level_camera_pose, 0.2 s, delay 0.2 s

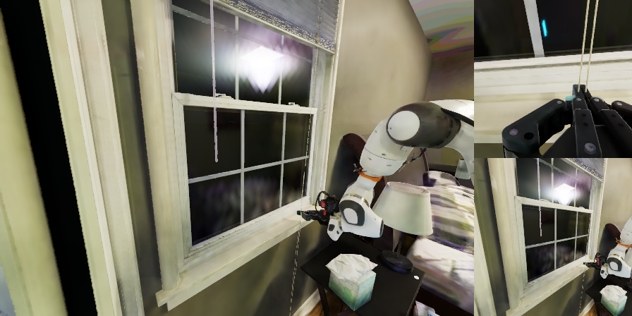R 339 469 824, -63 23 74, 78 13 62, 4. Camera 706, 0 20 98, 100 0 0
R585617456437523574578513562004

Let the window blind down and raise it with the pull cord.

R572613442436523573577518562000
